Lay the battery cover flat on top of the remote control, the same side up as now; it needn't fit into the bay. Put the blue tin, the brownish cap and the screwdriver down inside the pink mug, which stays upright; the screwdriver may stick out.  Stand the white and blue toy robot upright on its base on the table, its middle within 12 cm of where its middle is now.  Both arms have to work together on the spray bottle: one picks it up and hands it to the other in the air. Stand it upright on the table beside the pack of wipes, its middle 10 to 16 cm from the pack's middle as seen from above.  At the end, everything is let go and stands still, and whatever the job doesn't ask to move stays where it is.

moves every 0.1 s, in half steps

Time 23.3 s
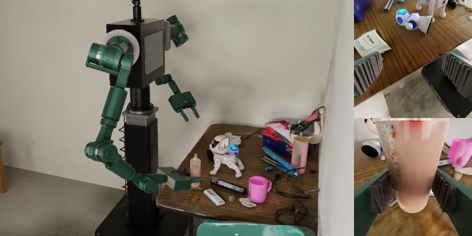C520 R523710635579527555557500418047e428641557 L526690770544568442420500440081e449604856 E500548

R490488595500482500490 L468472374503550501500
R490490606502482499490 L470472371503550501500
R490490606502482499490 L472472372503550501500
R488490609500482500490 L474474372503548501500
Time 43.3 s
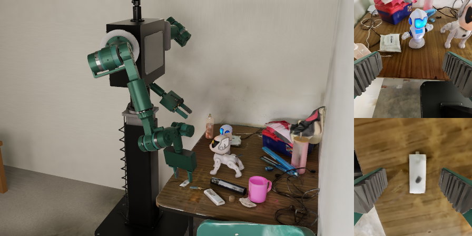C520 R510726656514597522584500446064e473641576 L520680763578558475469499405082e469626851 E500548

R506504498500500500474
R508504498500498500482
R507504496500498500493
R506504498
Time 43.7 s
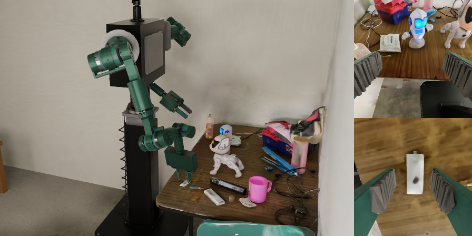C520 R511726656514597522585500447045e474641576 L520680763578558475469499405082e469626851 E500548

R502506499
R502506499
R502508499
R502508499
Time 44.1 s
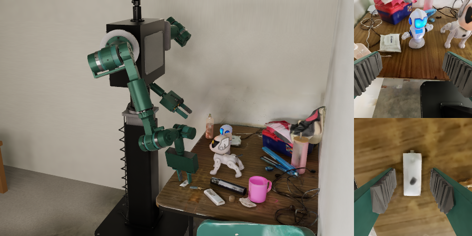C520 R512728655514597521585499447044e474641576 L520680763578558475469499405082e469626851 E500548

R502504499
R502504499
R500506500
R500508500
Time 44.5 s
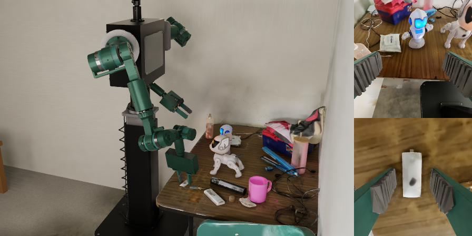C520 R512729655514597522585500447044e473641576 L520680763578558475469499405082e469626851 E500548

R500506500
R500504500
R500504500
hold
